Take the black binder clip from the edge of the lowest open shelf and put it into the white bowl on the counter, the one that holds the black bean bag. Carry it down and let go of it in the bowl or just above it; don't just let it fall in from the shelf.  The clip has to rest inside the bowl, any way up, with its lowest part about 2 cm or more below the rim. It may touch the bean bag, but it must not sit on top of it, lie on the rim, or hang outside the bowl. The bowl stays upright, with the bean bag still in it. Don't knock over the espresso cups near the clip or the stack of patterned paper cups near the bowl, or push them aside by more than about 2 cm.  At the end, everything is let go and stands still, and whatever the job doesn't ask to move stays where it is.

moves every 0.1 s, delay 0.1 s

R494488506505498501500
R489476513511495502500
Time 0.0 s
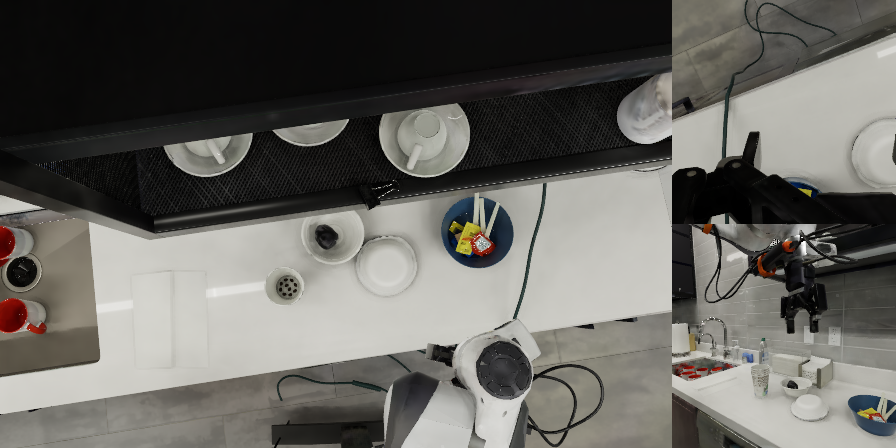C582 R560760225509599494403510522089e517696115

R480458522519492503493
R473444528524489504493
R468433531529486505491
R466428532531485506500
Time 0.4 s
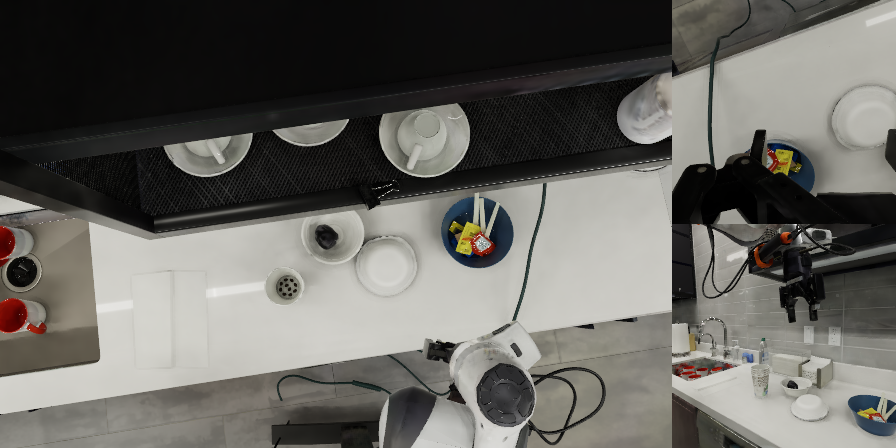C582 R553745235506598519401503514080e517696108

R466427533532484506491
R467428533531484506500
R467430534531484506492
R468430535531484506500
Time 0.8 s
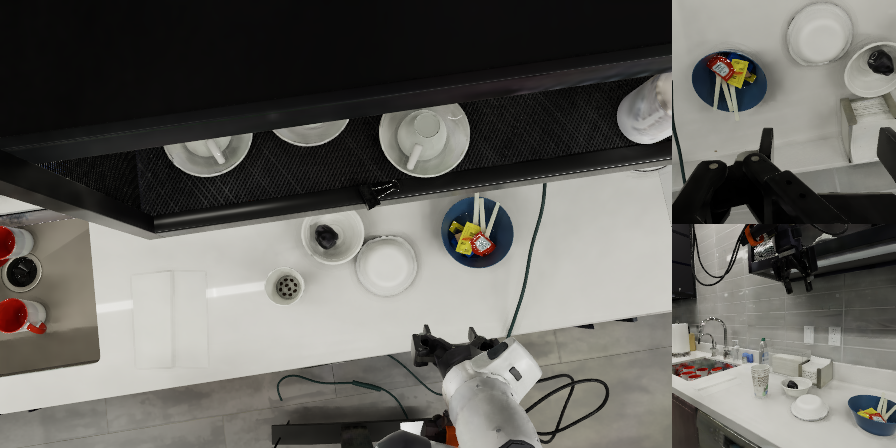C582 R543724245496587549400495499070e517698101

R468430536532484506492
R468430536532484505500
R468429535532485505492
R468429534531485505500
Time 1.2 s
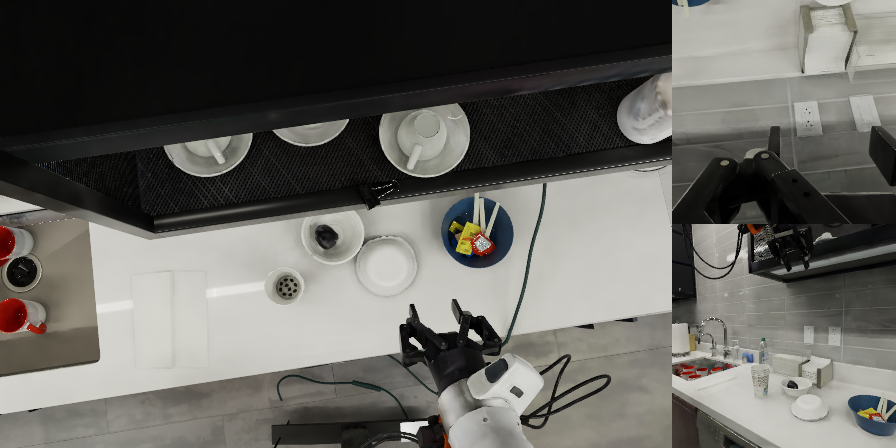C582 R533703256483566573402493483061e520698098

R468430534531485505493
R469429534531485505500
R473435532528486504494
R477441531525487503500
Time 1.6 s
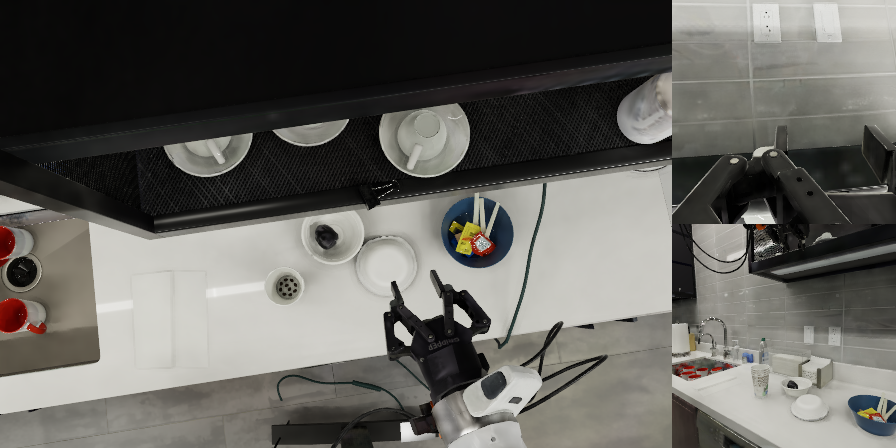C582 R524685263470544585405494469055e524698099

R482451527521490502500
R485459525518492501500
R491472518512495500500
R496482513507497500500
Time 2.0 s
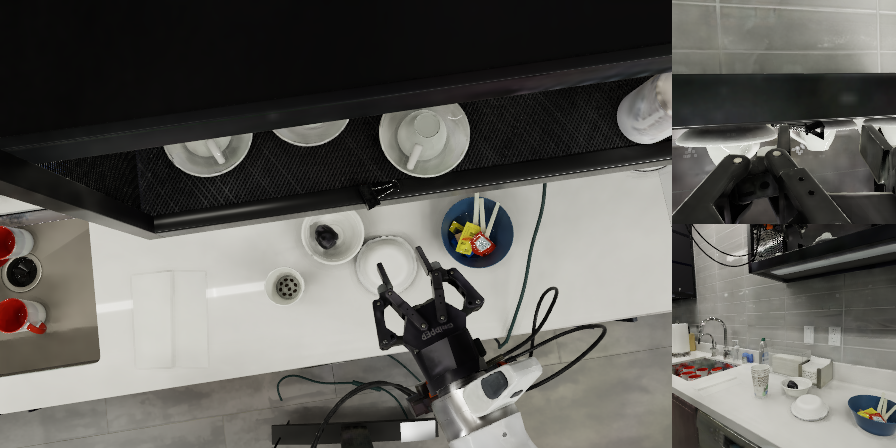C582 R519674269461527588408498460052e527698103

R499488508504499499500
R501490506504499499500
R500491506503499499500
R500492506503499499500
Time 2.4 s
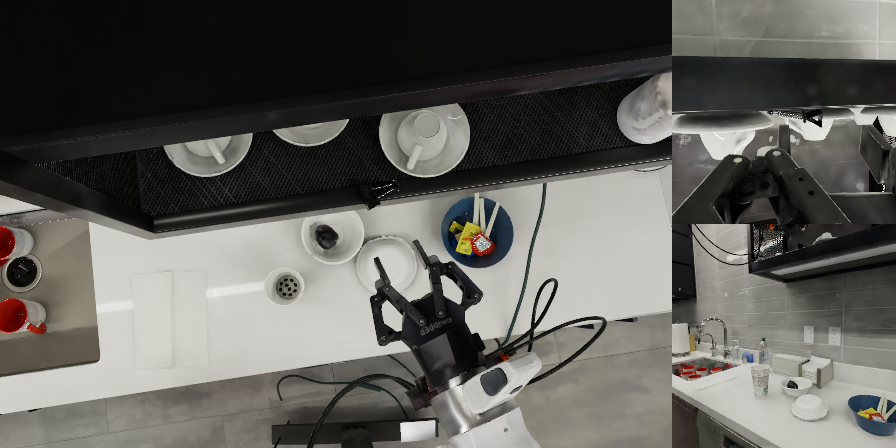C582 R519672270461526588409499459052e528698105

R500494505
R500496504
R500498503
hold
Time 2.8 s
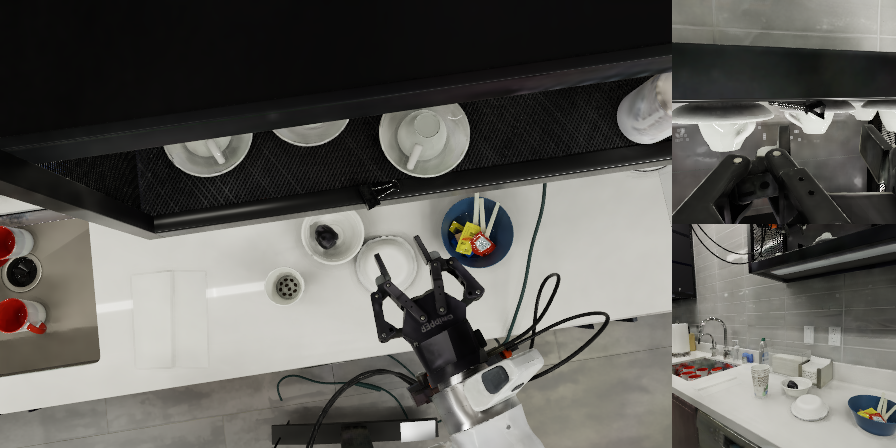C582 R519671271460525588409500459052e528698106

hold
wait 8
R496501507
R491501515
R486501525
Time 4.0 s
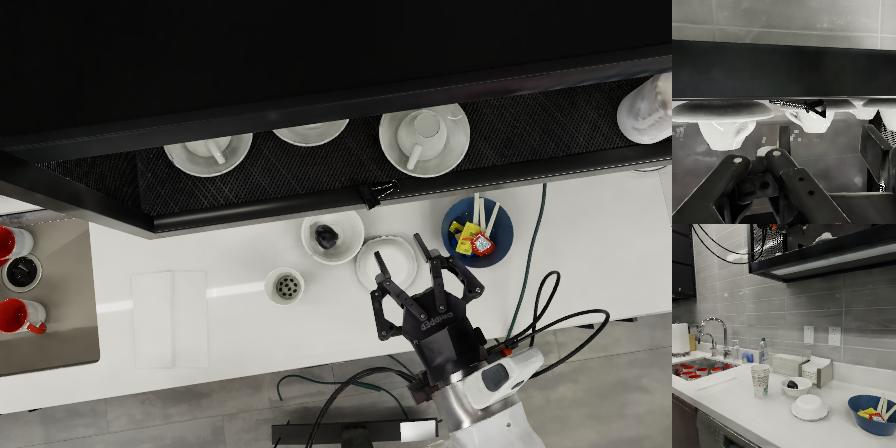C582 R518671272460524588409500459052e527698107

R483500534
R485503536
R487505535
R492505529
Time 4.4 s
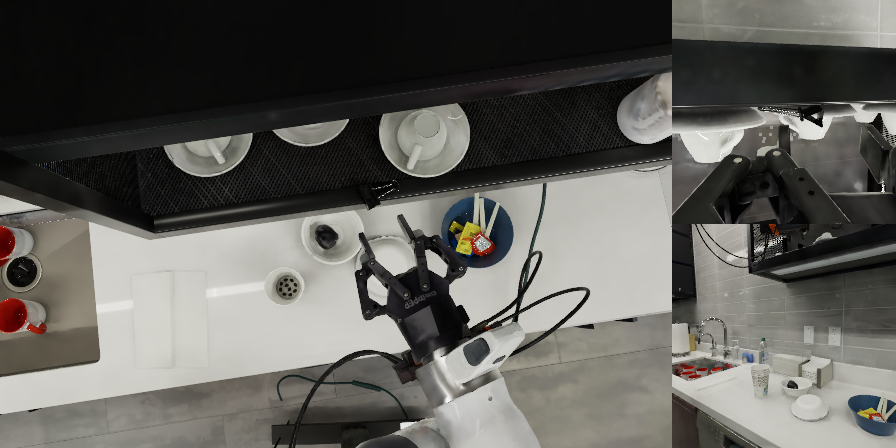C582 R513673280460525588409500458052e525697113

R495504522
R498501514
R500499508
R501497504
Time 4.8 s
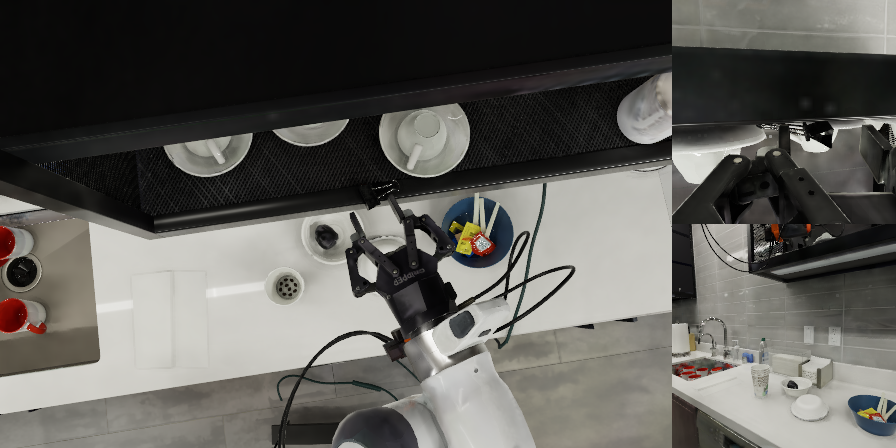C582 R511674285460525588409500459052e524696118

R502497503
R501498502
R500500502
R500501502
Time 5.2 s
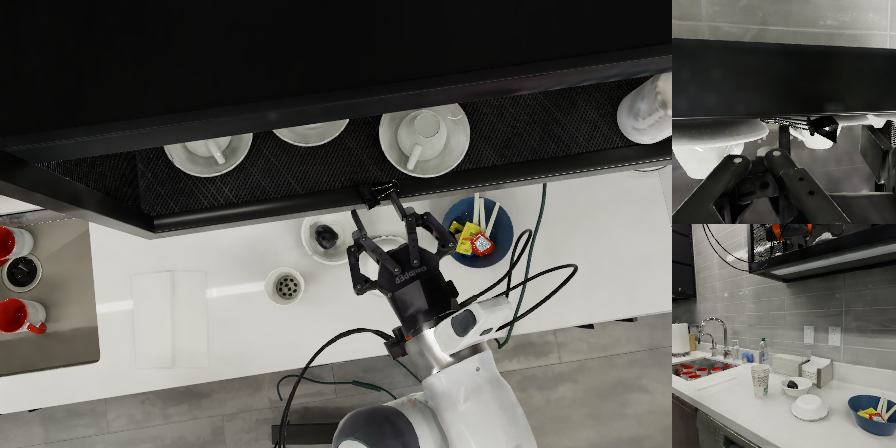C582 R511673285460524589409500459052e523696119

R499501501
hold
hold
hold
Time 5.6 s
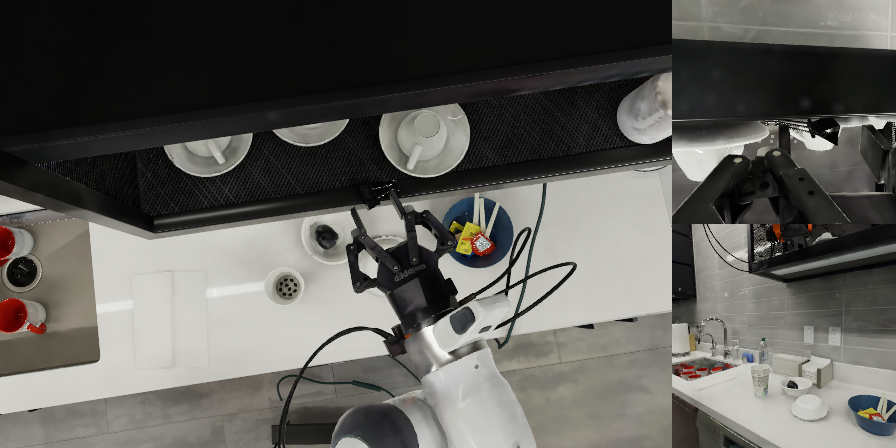C582 R511673286460524589409500459052e523696119

hold
R500501499500500501460
R500501499500500501460
R500501499500500500460
R500501499500500500463
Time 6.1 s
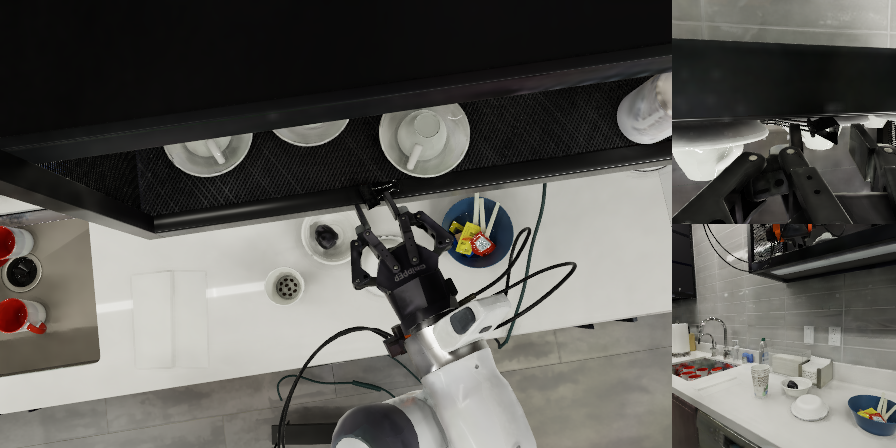C582 R511673286460524588409500459028e523696119

R500501499500500500473
R500501499500500500482
R500501499500500500483
R500501499500500500483
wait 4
R501494494
R502487489
R504486472496502500490
